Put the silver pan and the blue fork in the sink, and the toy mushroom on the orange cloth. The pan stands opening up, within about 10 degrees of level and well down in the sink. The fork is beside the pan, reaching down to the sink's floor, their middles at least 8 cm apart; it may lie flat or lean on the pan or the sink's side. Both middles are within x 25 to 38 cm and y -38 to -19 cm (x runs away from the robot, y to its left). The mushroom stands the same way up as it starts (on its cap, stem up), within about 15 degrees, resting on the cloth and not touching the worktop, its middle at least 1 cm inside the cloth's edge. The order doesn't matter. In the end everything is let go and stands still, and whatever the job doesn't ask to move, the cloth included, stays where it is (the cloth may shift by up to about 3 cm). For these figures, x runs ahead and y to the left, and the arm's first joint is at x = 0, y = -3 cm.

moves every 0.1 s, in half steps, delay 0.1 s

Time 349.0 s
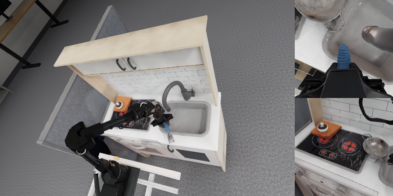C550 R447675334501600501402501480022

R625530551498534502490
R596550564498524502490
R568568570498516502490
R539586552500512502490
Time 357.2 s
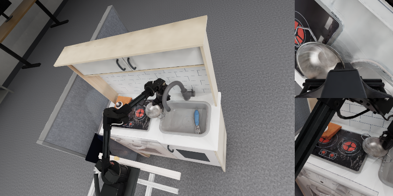C550 R435687365466592483416462462006

R506442499
R506450501
R504462501
R504478499
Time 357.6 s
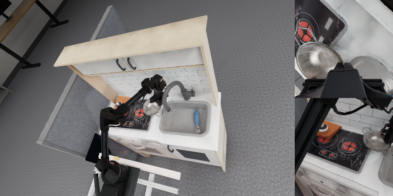C550 R435680366467593484416463461006

R504488499
R504490499
R504490499
R502492498
R502490498
R502492500
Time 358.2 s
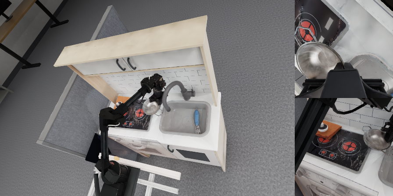C550 R435678366467593484416463461006

hold
R504498499
hold
hold
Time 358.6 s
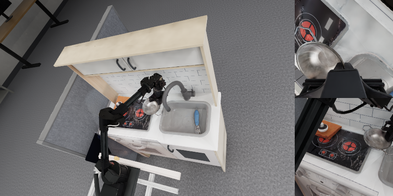C550 R436678366467593484415463461006

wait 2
R489504492
R479506484
R465502461502504500495
R455502440502506500495
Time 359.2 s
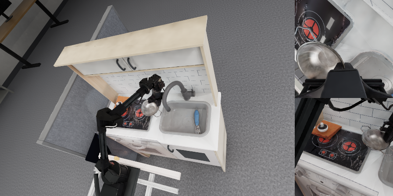C550 R433677363466593484415462462006

R455496418500508500495
R462494405500512498495
R490498404500512498495
R516498407498510498495
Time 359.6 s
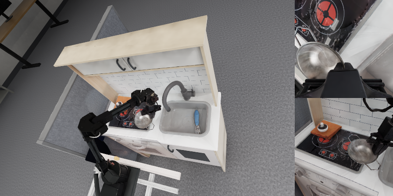C550 R425677349465593485413462468006

R549506424498512498495
R570512434498514502495
R592516457496514501495
R609518476498516500495
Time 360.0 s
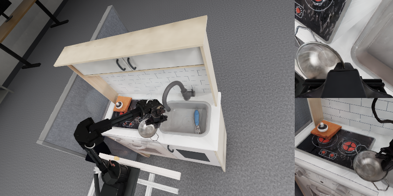C550 R434677333464593492410463478006

R602528508498516502495
R596534531498516502495
R576546558498512502495
R556554576498508502495
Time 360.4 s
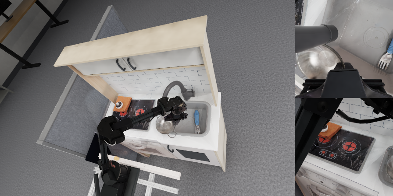C550 R456680336464593496408464488006

R532568567498504502495
R510576561499502504495
R501576537500500502495
R501578516502498500495
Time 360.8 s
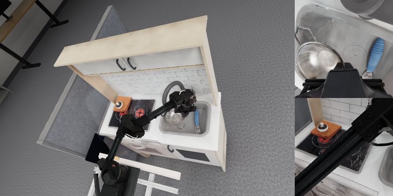C550 R463691348463593496407463493006

R497564504
R498550502
R500534502
R499526504
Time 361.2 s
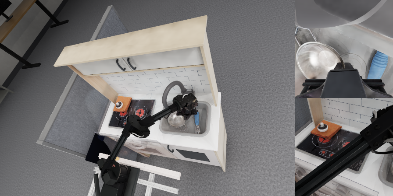C550 R462700349462592496408461494006

R497518506
R497512504
R499508504
R497510504
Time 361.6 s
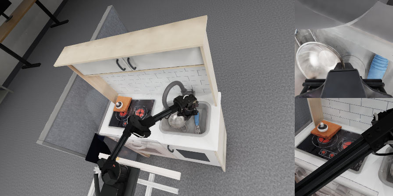C550 R462702349462592496408461494006

R500508502
R498506502
R498506502
hold
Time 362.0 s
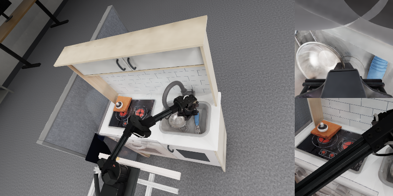C550 R463703349462592496408462494006

hold
R500500500500498500517
R498502500500498500517
R500500500500500500512
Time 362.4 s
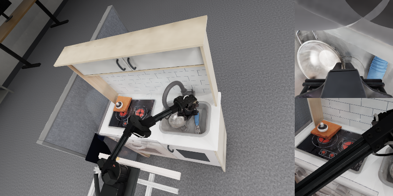C550 R463703349462592496408462493014

hold
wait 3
R509480494498502498500
R519462487496504497500
R527436487497508495500
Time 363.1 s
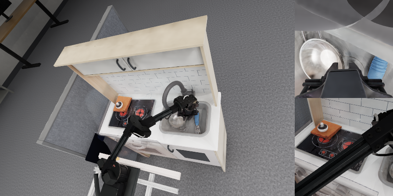C550 R463703350462593497408462493021

R527420487499510496500
R513408466502530488524
R497406444501550484524
R476410414496566479512
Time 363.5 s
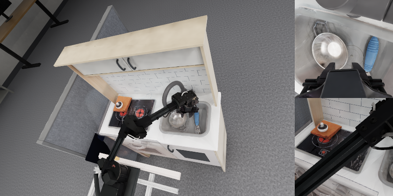C550 R465689346466594501406466506037

R459420398494574476500
R450434403493560482500
R454446414494544487500
R466466442497526493500
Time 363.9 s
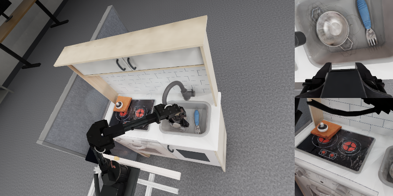C550 R456676329481598510416478549044

R481478460497512495500
R492490478497504495500
R498496487
R502498490
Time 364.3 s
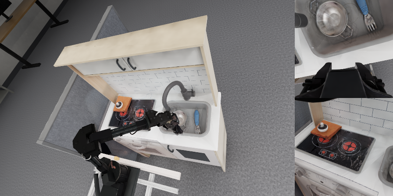C550 R452672324483598512419480556044

R502496490
R502496490
R502498490
R501498494
R501500496
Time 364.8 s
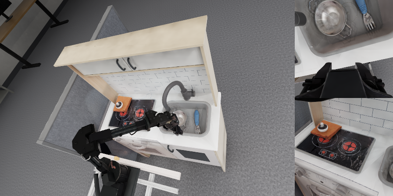C550 R453672323484598511419481556044

hold
hold
hold
hold
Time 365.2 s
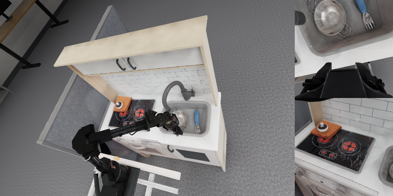C550 R453672322484598510419481556044

hold
hold
hold
hold
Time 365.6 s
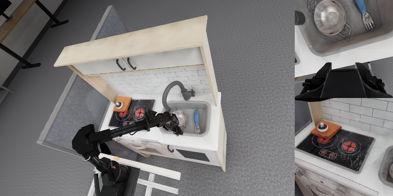C550 R453672322484598510419481556044

hold
hold
hold
hold
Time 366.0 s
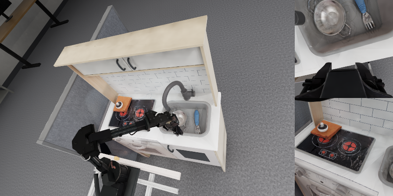C550 R453672322484598510419481556044

done
